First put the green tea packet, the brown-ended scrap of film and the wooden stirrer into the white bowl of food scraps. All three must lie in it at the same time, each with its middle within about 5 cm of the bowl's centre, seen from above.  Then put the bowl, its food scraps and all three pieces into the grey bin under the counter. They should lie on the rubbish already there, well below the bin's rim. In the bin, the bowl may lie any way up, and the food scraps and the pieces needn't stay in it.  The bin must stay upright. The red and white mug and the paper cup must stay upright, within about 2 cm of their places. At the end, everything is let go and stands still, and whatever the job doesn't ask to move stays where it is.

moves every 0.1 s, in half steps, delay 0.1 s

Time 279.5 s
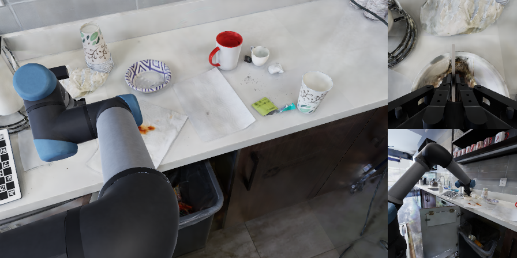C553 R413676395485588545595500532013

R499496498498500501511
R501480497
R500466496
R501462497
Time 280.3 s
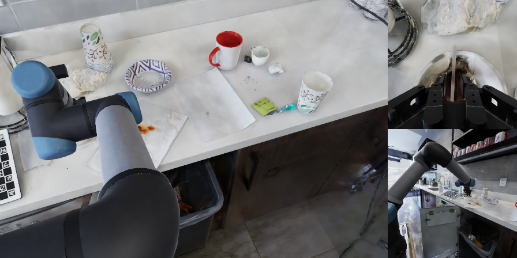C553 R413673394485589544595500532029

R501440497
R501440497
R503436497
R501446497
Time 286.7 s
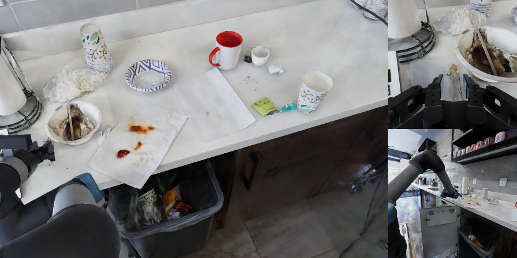C553 R398681373496557582600500505031

R502534527
R502530523
R503526518
R501524514
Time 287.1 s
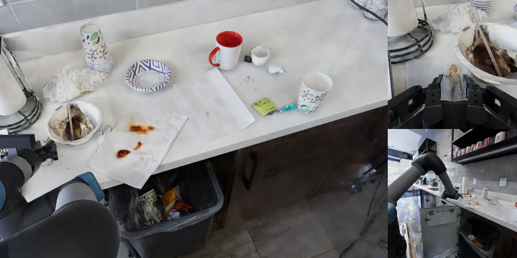C553 R399684376496557582600500505031

R502524512
R501520508
R502516506
R502514506
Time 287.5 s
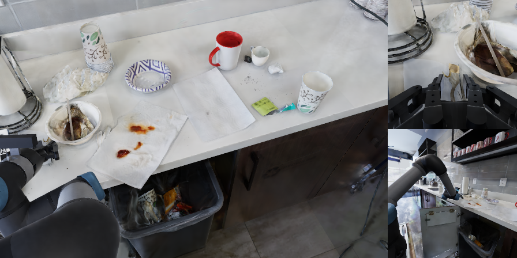C553 R398686377496557582600500505031

R501510504
R501510504
R501510504
R503510503497500499469
R503510501497500499469
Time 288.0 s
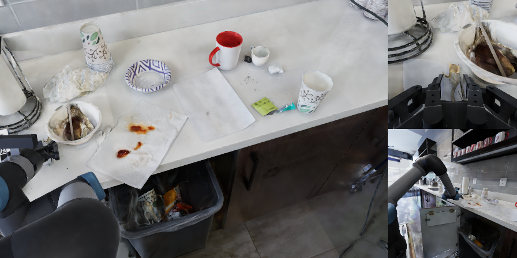C553 R398686377496557582600500505031

R503510501497500499469
R503510501
R500500500500500500480
R500500500500500500482
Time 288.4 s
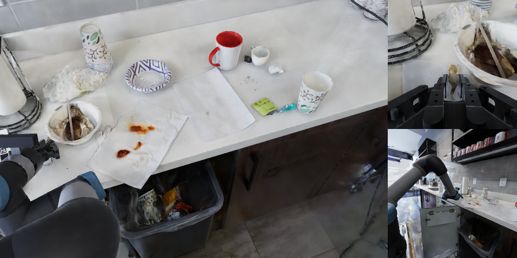C553 R399686377496557582600500505017

R500500500500500500483
R500500500500500500484
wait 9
R493492494
R486482491
R480474486
R477464485
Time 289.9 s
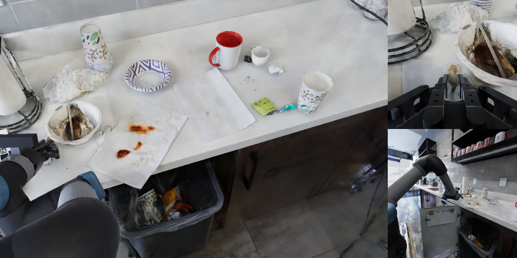C553 R398686377496557582600500504016

R478454487
R480448488
R486454491
R489450494
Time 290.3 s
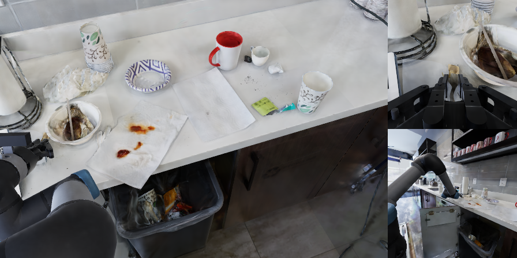C553 R396682375496557582600500505016

R492448495
R494444496
R495450498
R497448497
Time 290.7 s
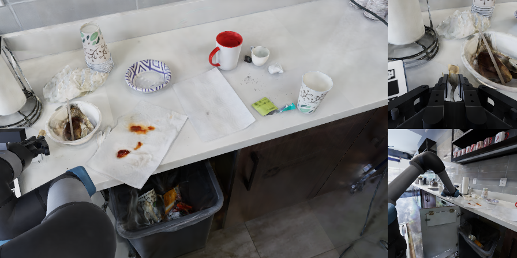C553 R395677375496557582600500505016

R497446499
R497446499
R497454499
R497464499
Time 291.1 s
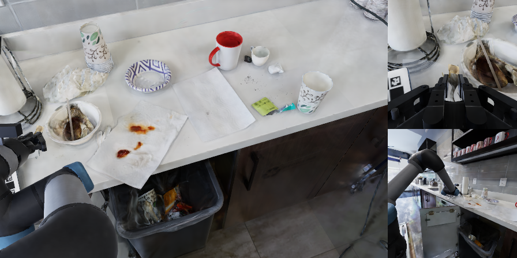C553 R395673375496557582600500505016

R497474499
R497480499
R497484499
R497490499
